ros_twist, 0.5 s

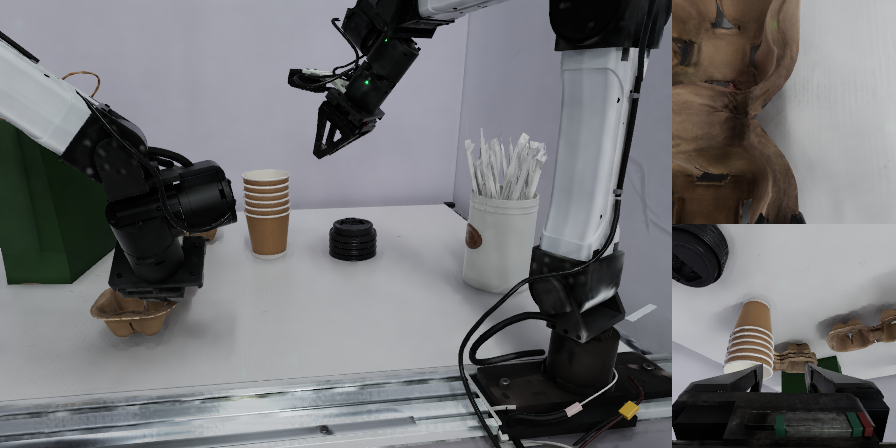R 335 -168 225, 31 52 -80, -86 51 0, 36. L 194 54 59, 61 1 -79, -1 -100 -2, 9. Camera -395 -84 339, 94 -13 -31, -13 -99 0

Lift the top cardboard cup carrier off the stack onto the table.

right_twist: {linear: {x: 0.000, y: 0.000, z: 0.000}, angular: {x: 0.00, y: 0.00, z: 0.00}}
right_gripper: {position: 0.036}
left_twist: {linear: {x: 0.000, y: 0.000, z: -0.009}, angular: {x: 0.00, y: 0.00, z: -0.01}}
left_gripper: {position: 0.036}
